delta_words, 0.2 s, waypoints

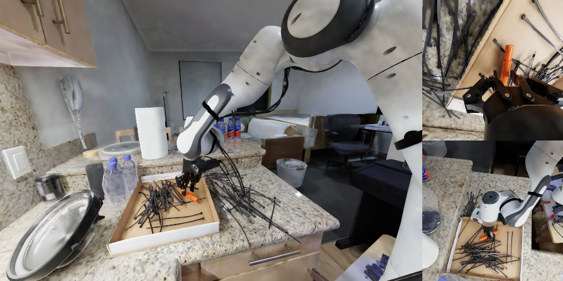R -116 387 589, -17 99 1, -66 -11 -75, 42. Camera 416, -1 25 97, 100 3 0

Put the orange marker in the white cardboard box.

R right 2 up 11 near 1 tipaway 0
